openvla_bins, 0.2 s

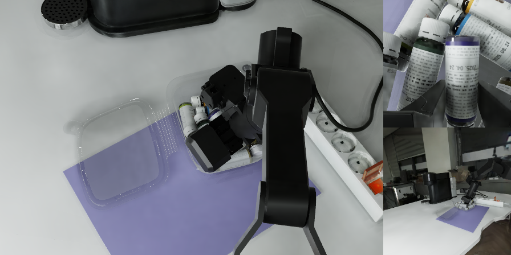R 60 5 840, -29 17 94, 77 -54 33, 21. Camera 749, 0 -52 -85

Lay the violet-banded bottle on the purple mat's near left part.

128 125 119 128 128 128 44
